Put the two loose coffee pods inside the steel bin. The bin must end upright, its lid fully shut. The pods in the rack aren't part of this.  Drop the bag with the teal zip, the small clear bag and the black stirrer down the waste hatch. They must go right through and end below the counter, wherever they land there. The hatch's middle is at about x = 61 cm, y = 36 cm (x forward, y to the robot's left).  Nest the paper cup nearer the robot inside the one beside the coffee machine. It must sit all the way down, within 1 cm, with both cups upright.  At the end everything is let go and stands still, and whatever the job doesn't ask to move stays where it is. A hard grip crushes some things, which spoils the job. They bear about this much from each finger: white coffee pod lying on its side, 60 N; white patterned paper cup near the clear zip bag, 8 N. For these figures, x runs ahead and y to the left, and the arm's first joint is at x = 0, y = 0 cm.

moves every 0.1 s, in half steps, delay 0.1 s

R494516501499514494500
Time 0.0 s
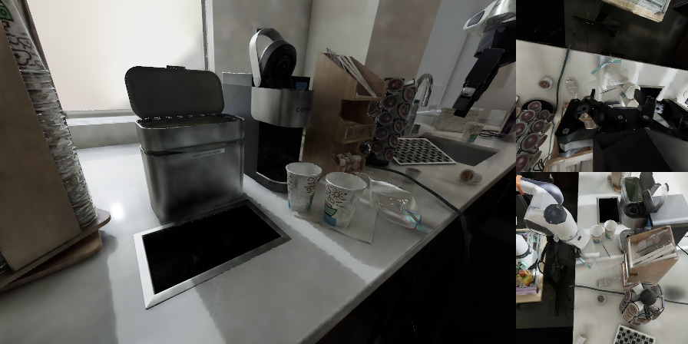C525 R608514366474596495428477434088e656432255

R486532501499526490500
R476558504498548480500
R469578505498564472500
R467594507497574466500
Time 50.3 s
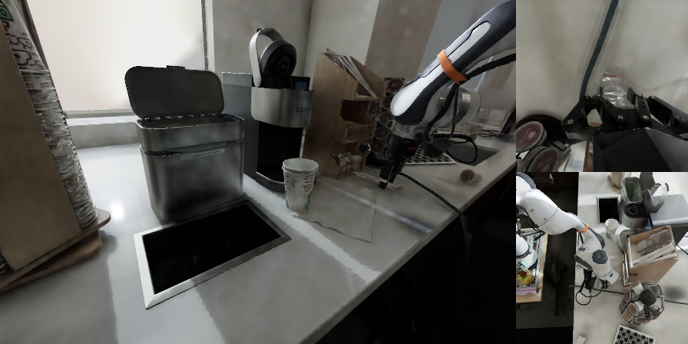C525 R613579409495600507422501437055e624445309

R502504496498502500460
R502504496498502500460
R502504496498502500460
R502504496498502500460
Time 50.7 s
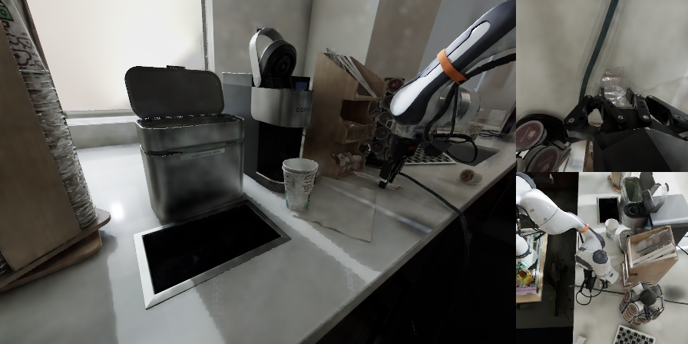C525 R613579409495600507423500437052e624445309

R502504496
R502504496
R502504496
R502504496
R502504496
R502504496
R502504496
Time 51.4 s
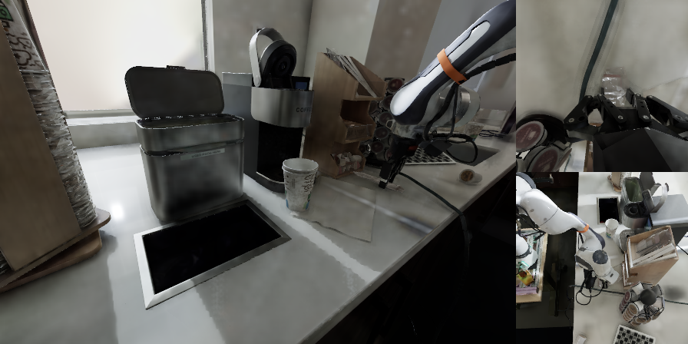C525 R613579409495600506422500437052e625445309

R502504496
R500504496
R500504496
R509482485
R516458473
R512418455
R507378440
R484334428
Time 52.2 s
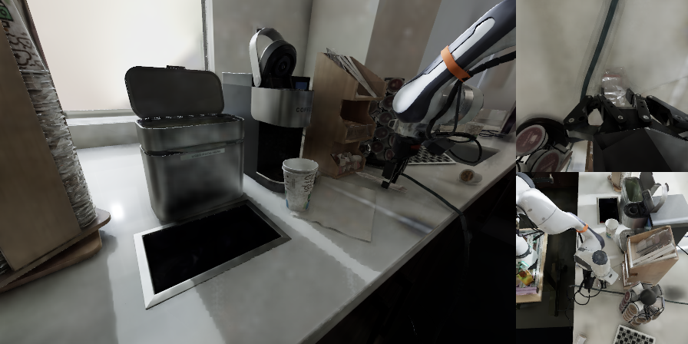C525 R615577406495600503421498438052e626444307

R463306417506496501490
R436310402508502501490
R417326393508508501490
R395370387506532501490
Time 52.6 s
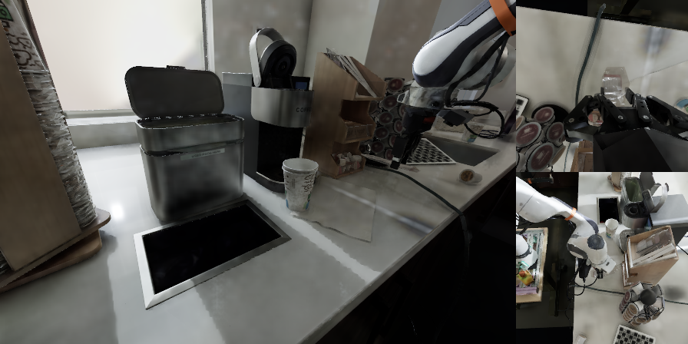C525 R609554397495600503420498439052e632435292

R377408383504554498490
R363444384502568498490
R355468387502574496490
R353478391502576496490
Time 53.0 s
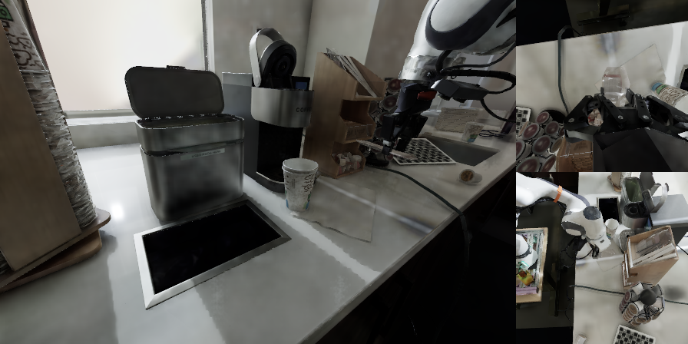C525 R589542381496600502407497463052e635431278

R354480395502578496490
R354480401504578498490
R353478405504580498490
R349478411504578498490
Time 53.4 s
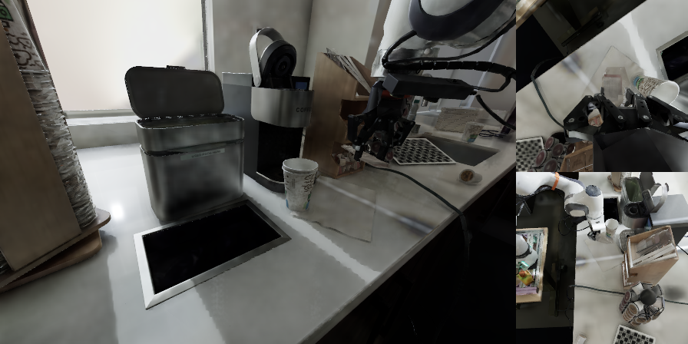C525 R565542365498600501400498503052e632431275

R342480420502576498490
R333484432502566498490
R324488443502556500490
R317494452502550500490
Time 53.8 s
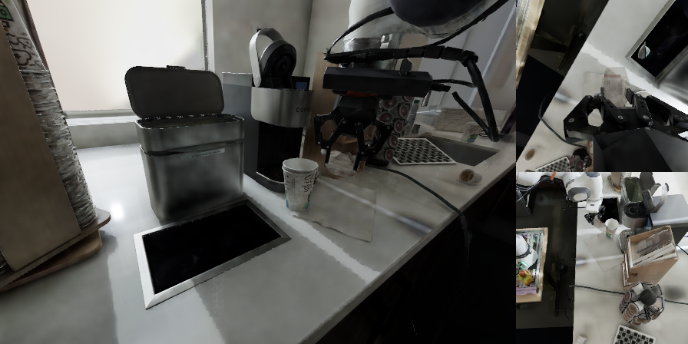C525 R542541350499600500408499540052e626432276

R315498460502546498490
R310498466502544498490
R306500469502542498490
R308516472502540498490
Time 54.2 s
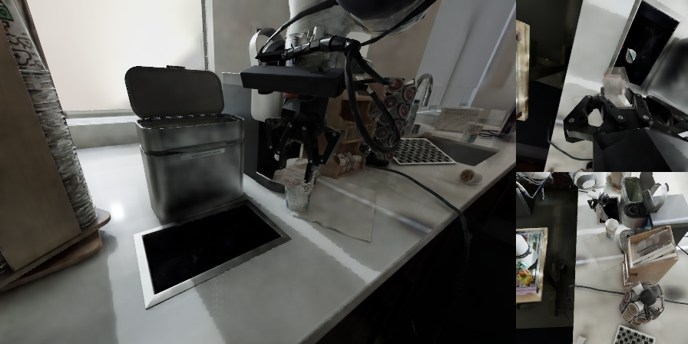C525 R517542340499600499421500562052e615437283

R310534474502538498490
R335568482504526498490
R356592490506514499490
R390596501506506499490
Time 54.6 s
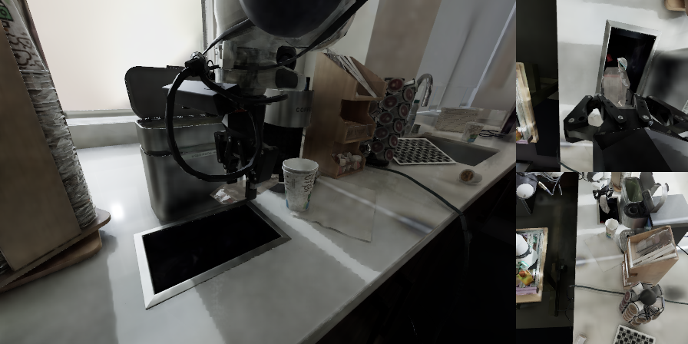C525 R493550334500600496434503575053e599446291

R409588508508502501490
R425558514510500505490
R437530515511498507490
R449502514511498507536
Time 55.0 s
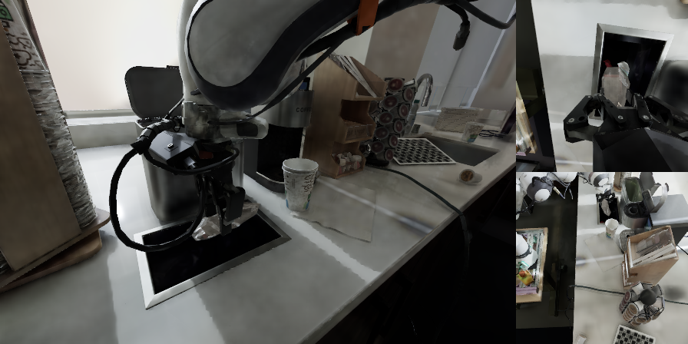C525 R484567332503600494436507577052e587457296

R459484513513496507536
R467476511513496507536
R471474510513496507528
R473476510511496507519
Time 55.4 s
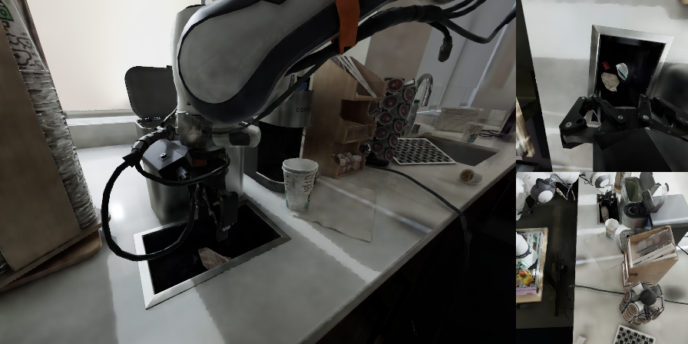C525 R481569332503600494436506577074e585460297

R475476510511496507510
R479478506510498505500
R488484503508498503500
R496490502
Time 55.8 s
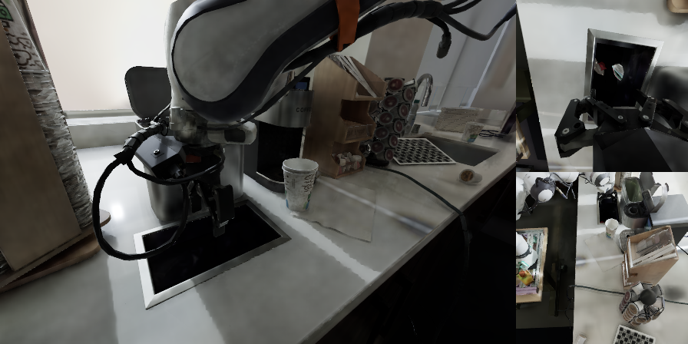C525 R478567334501600498435502576089e585460296

R502494502
R506496503
R508498501
R506500499
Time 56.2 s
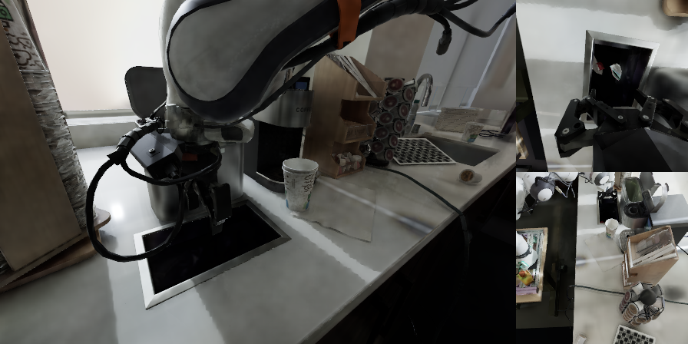C525 R477566334500600500435500576089e584460295

R506500497
R506502497
R506502497
R506502497
R504500496
hold
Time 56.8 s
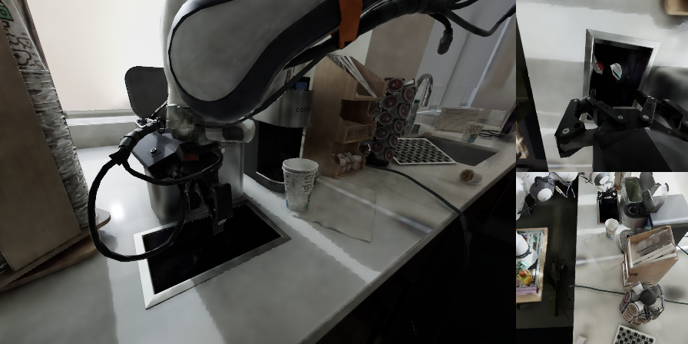C525 R478566334500600500435500576089e584460295

hold
hold
hold
hold
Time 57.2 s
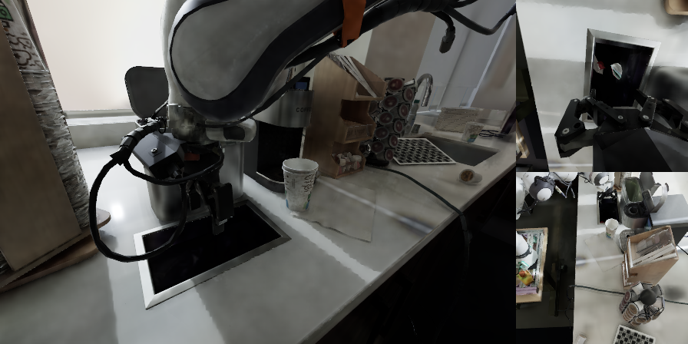C525 R478566334501600500435500576089e585459295

hold
R510476503
R522450506
R547402512
R571364516
R614360524496492498484
R646370528494484497484
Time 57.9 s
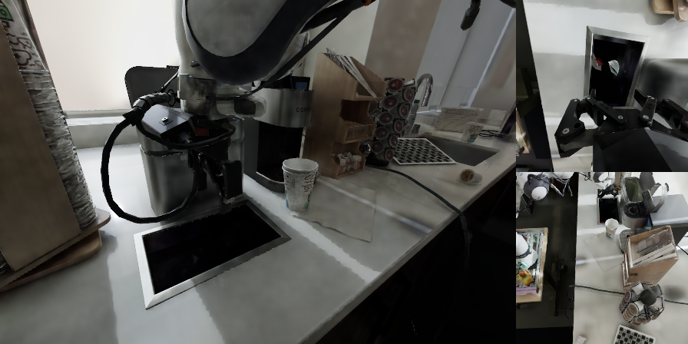C525 R483554338499600502435498576087e591453293

R676412537494474497486
R693452542494468496500
R699480543494466496500
R697492545494464497500
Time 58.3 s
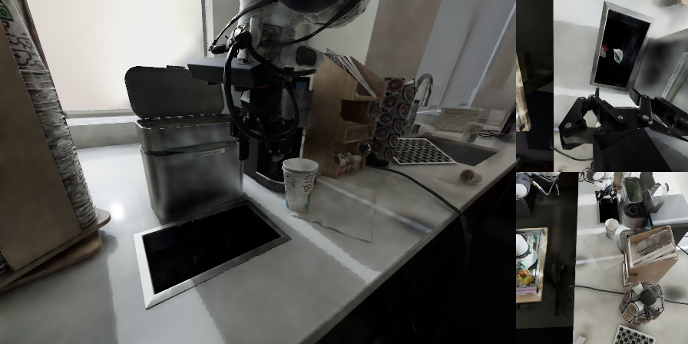C525 R509539348501600502426499567072e608440288

R691494546494464501500
R685492548496464504500
R681490547496464506500
R678488549497462506500
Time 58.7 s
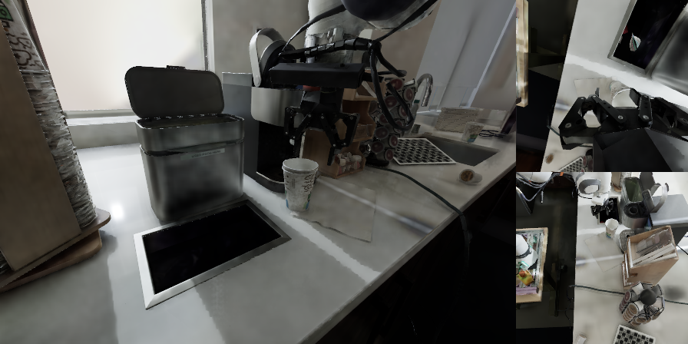C525 R535539356503600501417502556072e620435282

R674490551497466506500
R672492553497468506500
R668496554497472508500
R666500558497476508500
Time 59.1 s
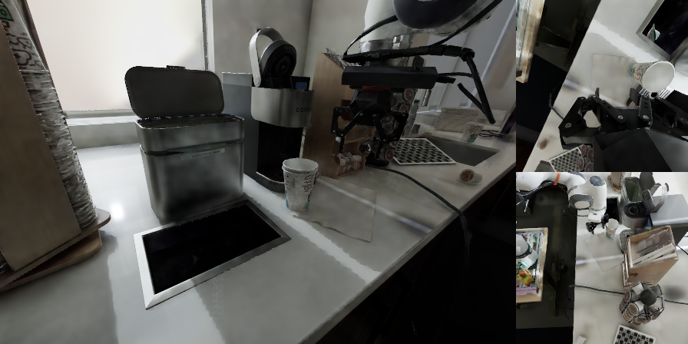C525 R563539366503600500409503542072e631432277

R665502562497478508500
R663504564499478506500
R663504566499478506500
R663504570500478504500
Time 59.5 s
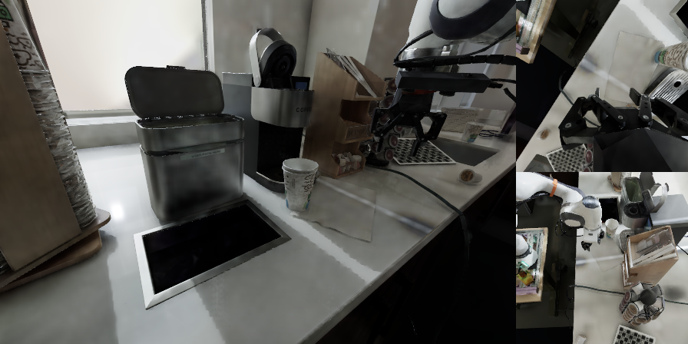C525 R591540375501600499406502533072e637431274

R666504572502478502500
R668506576502478502500
R670508581502478500500
R671510585500478498500
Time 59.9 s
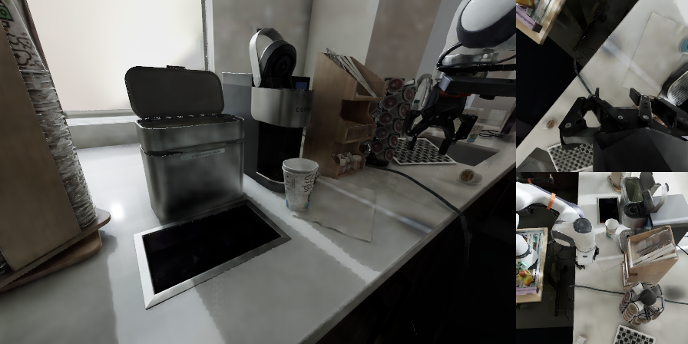C525 R617541383499600500403499525072e640431275

R671510593500478498500
R672510601500476498500
R672510605500478498500
R672512607498478500500
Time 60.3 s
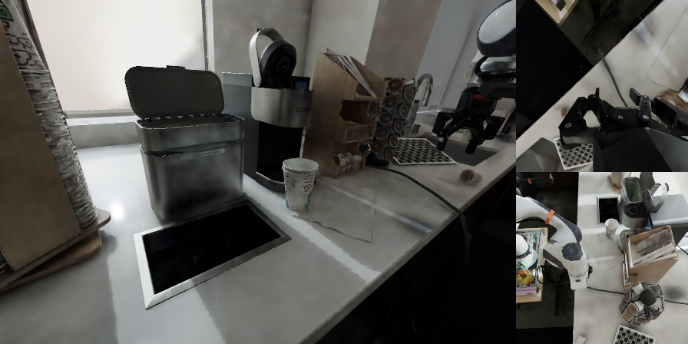C525 R644542392500600500401499515072e642432281

R674514607498478500500
R674514607498478500500
R674522607496478498500
R672528605494478499500
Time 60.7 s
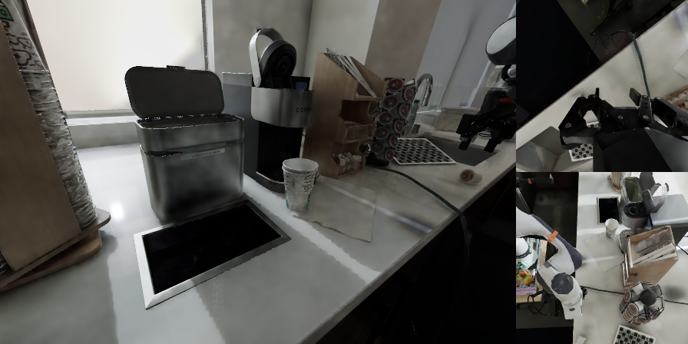C525 R670544403500600502400499507072e642436293

R650556601494480499500
R632582598494484499500
R595598584494488499500
R566604574494490499500
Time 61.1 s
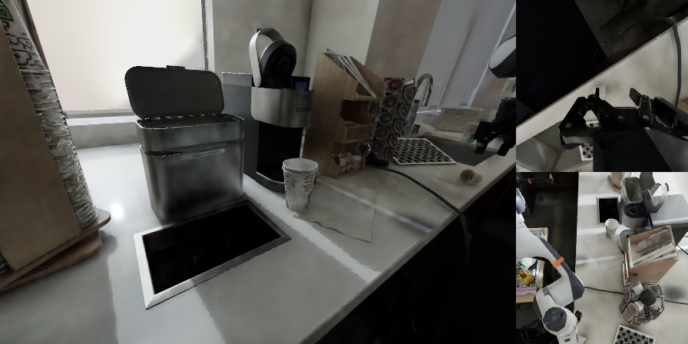C525 R694551412500600502400500500072e645444309

R539584564496492500500
R523562558500492500500
R514532551502494500500
R508510545504494500500
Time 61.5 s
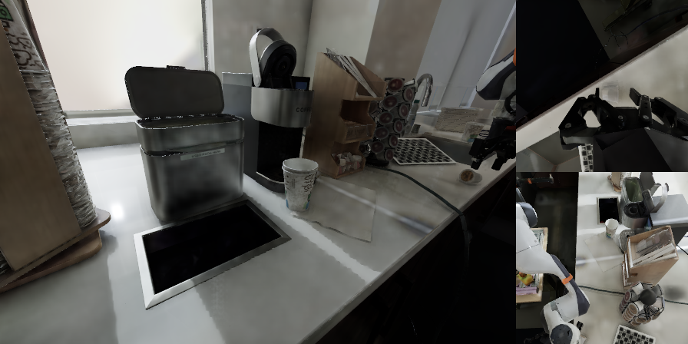C525 R700564416500600498400500499072e647453320

R505498539504494500500
R503496534504494502500
R503498532504496502500
R501500530
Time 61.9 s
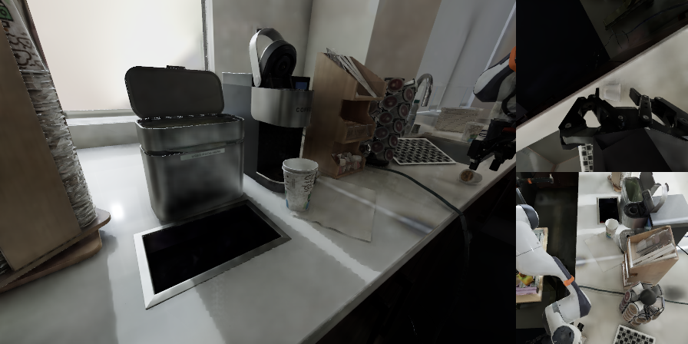C525 R701565418501600499400501498072e647454322

R502500524
R500502518
R499500510
hold
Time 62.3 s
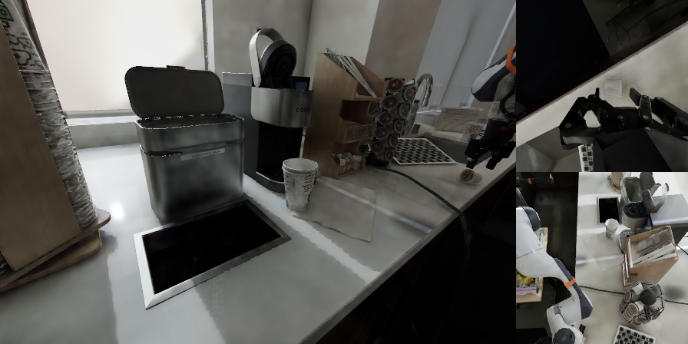C525 R701565421500600500400500497072e648456323

R498496498
R499496494
R499496494
R499498494
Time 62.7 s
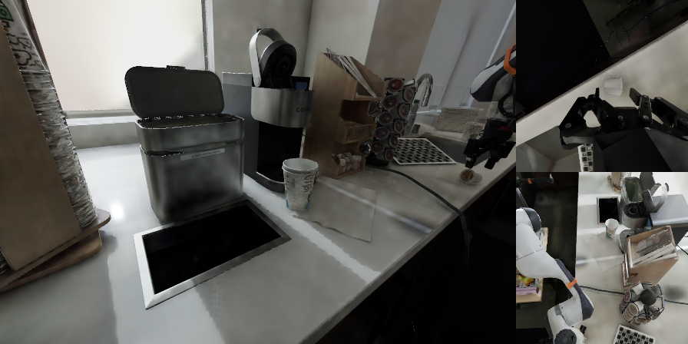C525 R701565422500600500400500496072e648457324

R498498496
R498498496
R498498496
R498498496
R498498496
R498516500
R496536502500498500500
R496546502
R500552504
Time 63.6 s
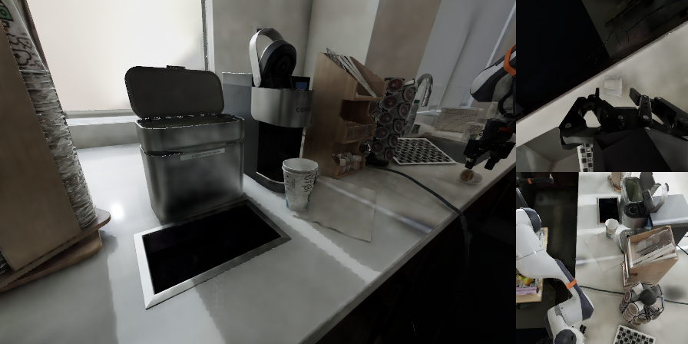C525 R700566421499600499400499496072e648457324

R503542506
R507528511
R507516513
R507510513504498496500
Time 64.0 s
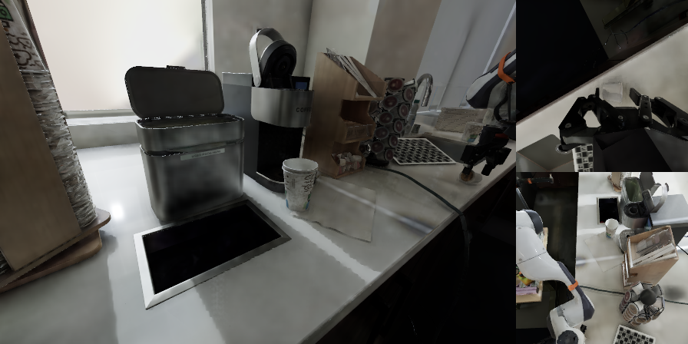C525 R700571421498600497400498496072e648459326

R507510513504498496460
R507510513504498496460
R507510511504500496460
R505510506502500498460
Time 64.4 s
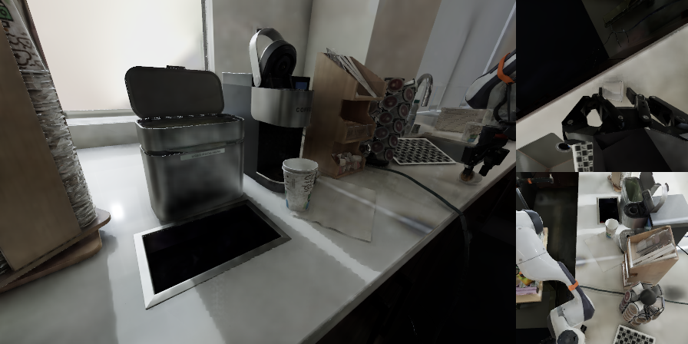C525 R700571422499600499400499495050e648459326

R504508502502500498460
R502506500500500500460
R500506498500500500460
R500506498500500500460
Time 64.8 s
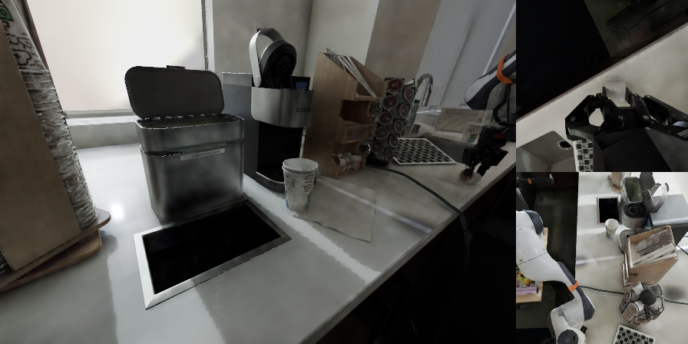C525 R701571423500600500400500495045e648459326

R500506498
R500506498
R500506498
R500506498
R500506498
R500506496
R500506496
R497476494
R491446491
R470396479
R447346467
R403322442498496502490
R369320417498496504490
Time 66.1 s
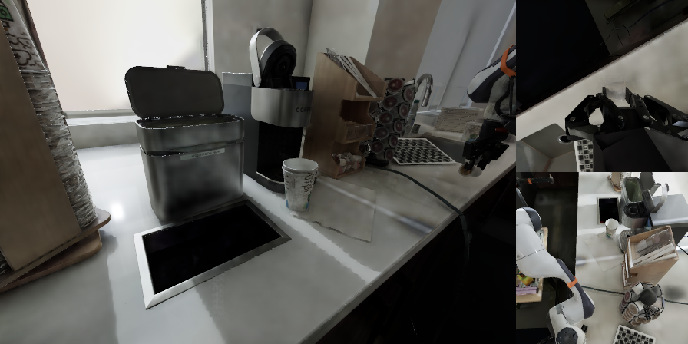C525 R698563424500600502400500494045e647455322

R342340396497494506490
R331364381497496508490
R326386373495496508490
R326402371496496506490
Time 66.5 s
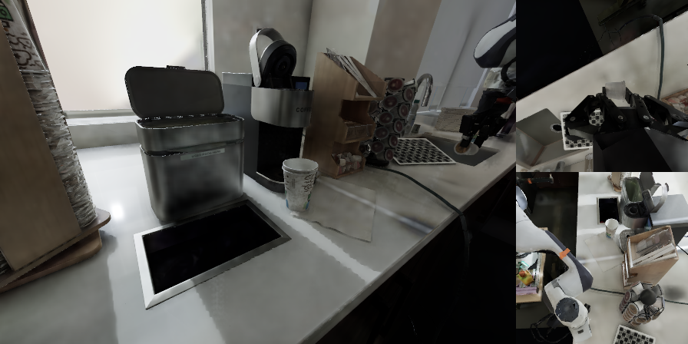C525 R676542417497600504401497489045e642442306

R322416371497496506490
R322426372498496504490
R324436375498496504490
R328444377498496502490
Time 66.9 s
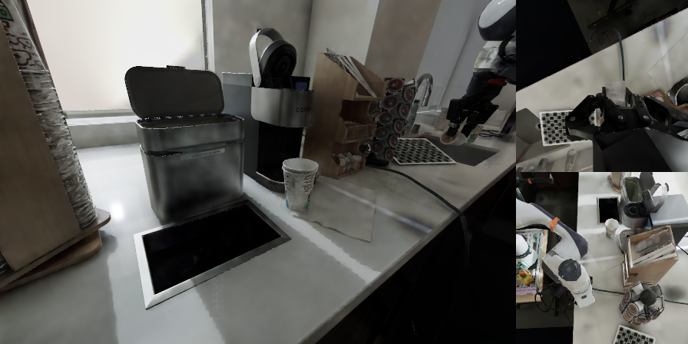C525 R649532404493600504401493485045e641434287

R330450379500496502490
R333452383500496502490
R337454386
R341454392500498500490
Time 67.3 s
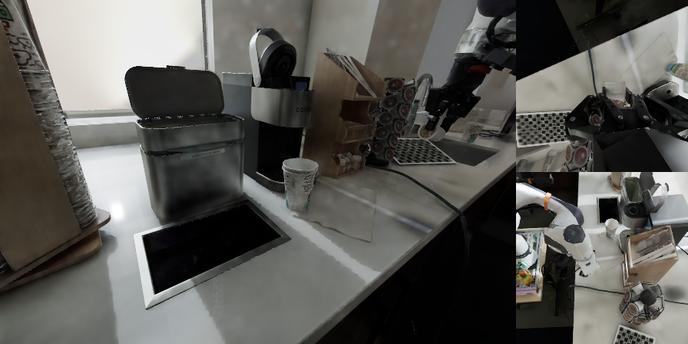C525 R620526391489599504402490481045e642431273

R342456394502498500490
R342456398502498500490
R340456400502498502490
R338456404502498504490
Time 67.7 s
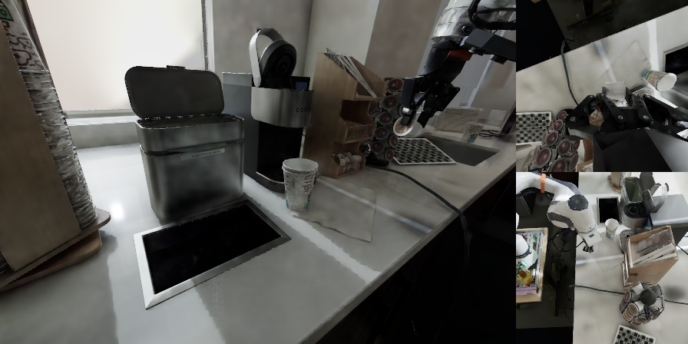C525 R593521378488599505403489477045e642430266

R335456408
R335456414502500504490
R329454429502500504490
R322452443501498506490
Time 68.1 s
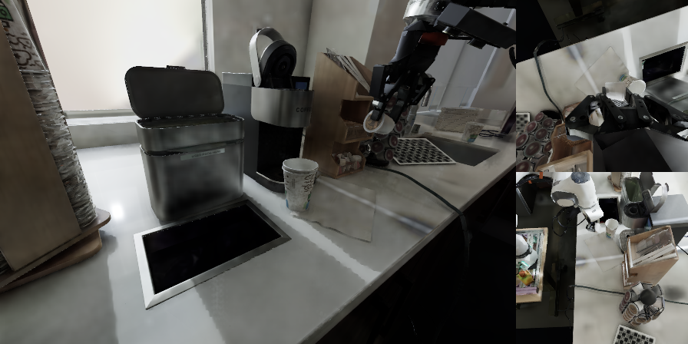C525 R566517365486599506404488473045e640430263

R316454464501498506490
R309458480499498506490
R303464501499498506490
R300466517500496504490
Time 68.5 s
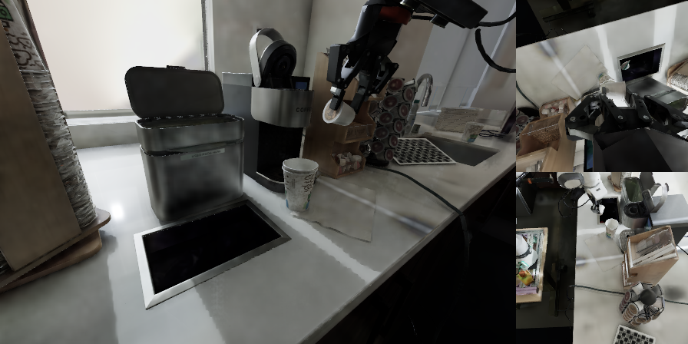C525 R539512357482598508406485469045e634431267

R296466533500496504490
R297466547502496502490
R300470559502496500490
R302476565502496500490
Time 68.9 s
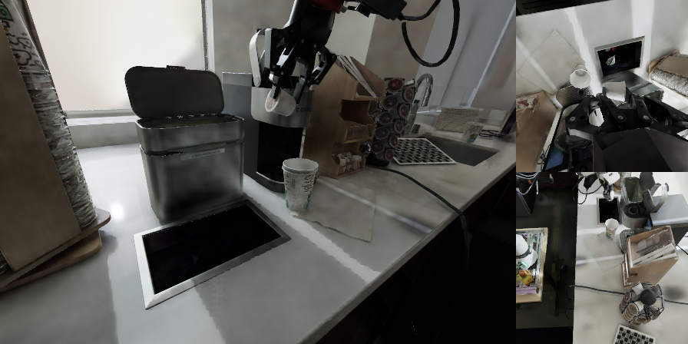C525 R506508359475596508409479464045e618436283

R317494579
R332510590501502494490
R363524595501504492490
R385522597504504494490
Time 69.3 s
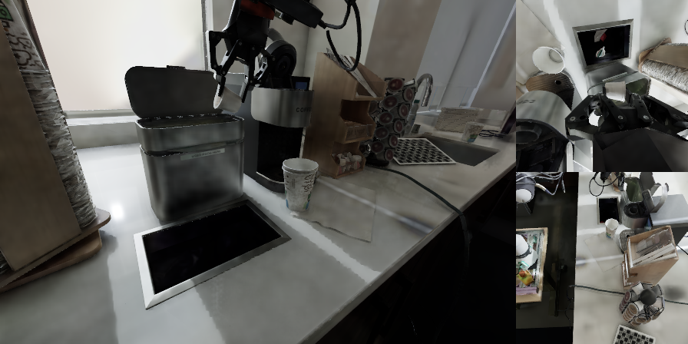C525 R484512366474596506411478461045e602447296

R412494587506506497490
R440476571508506497490
R466474543506506495490
R484474523507506493490
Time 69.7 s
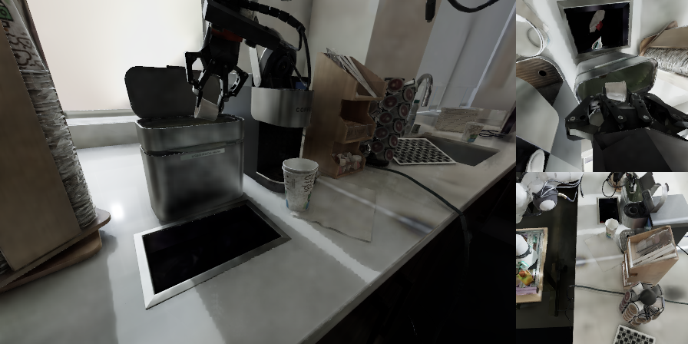C525 R471517378473596505411477461045e589464307

R495476508507504493490
R502474500507504491490
R506474497507504491490
R510476497507504491490
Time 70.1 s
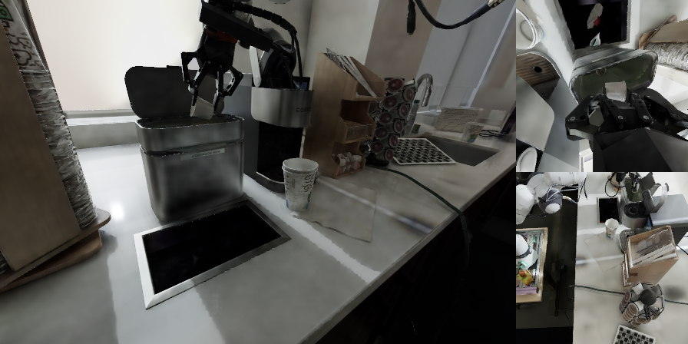C525 R469517380472596505411476462045e585469309

R508478497505504492490
R506482499503504494490
R506490501
R502496504
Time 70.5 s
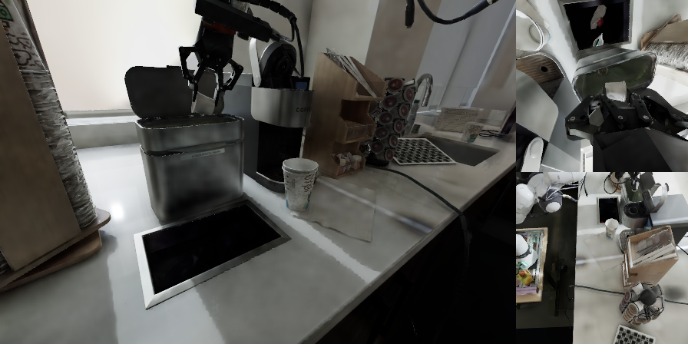C525 R470514379476597508409481462045e584470308

R502502504
R500504502
hold
hold
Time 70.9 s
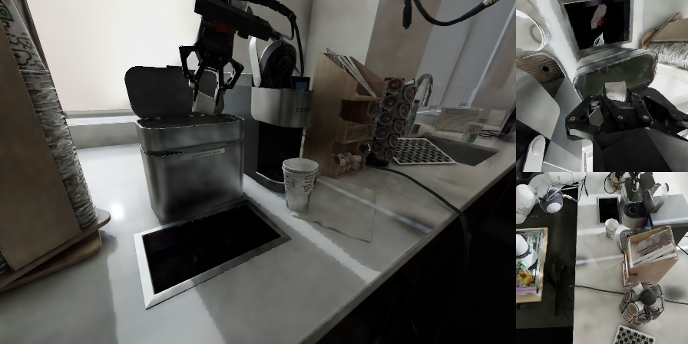C525 R470515380476597508409481463045e583472308

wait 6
R498528498498498498490
R494556499
R488590501497498494490
R484616503497496494490e481540510
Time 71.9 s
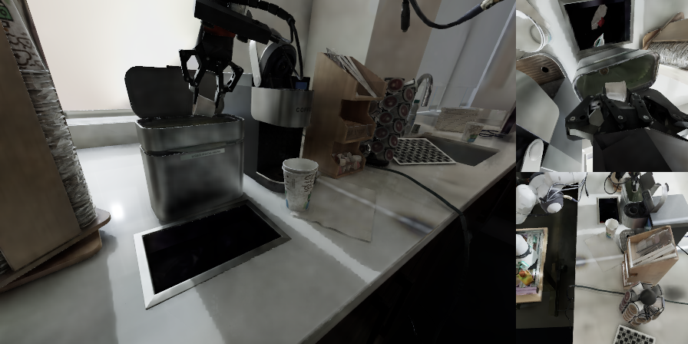C525 R470517379478597508409482463045e582473308

R477624508
R475622512500498498490
R477616514
R479610514
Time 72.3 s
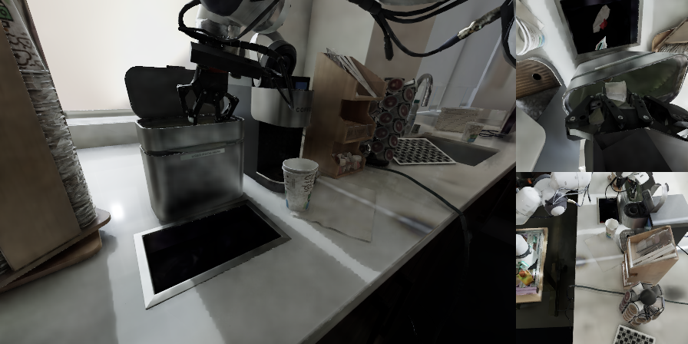C525 R468535379481598504408484463045e580479310

R481598514506498503490
R483588515506498503490
R487572513506498503490
R489560513506498501490
